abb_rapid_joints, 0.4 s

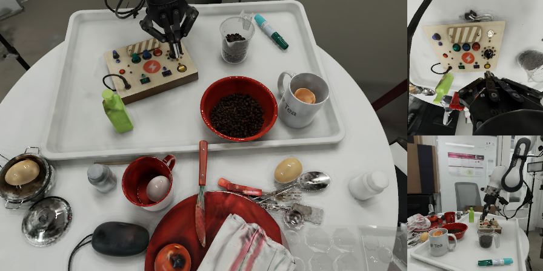R joints -34 41 16 -131 -26 185 -19, 551 -93 89, 29 12 -95, -35 94 1, 0. Camera 994 -33 546, -45 0 -89, 1 100 0
MoveAbsJ [-34.4,40.7,15.6,-131.0,-26.1,184.9,-18.6], vmax, fine, tool0;
g_MoveTo 0.0;

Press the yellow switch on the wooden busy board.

MoveAbsJ [-34.9,42.9,16.1,-130.1,-27.5,186.6,-20.5], vmax, fine, tool0;
g_MoveTo 0.4;
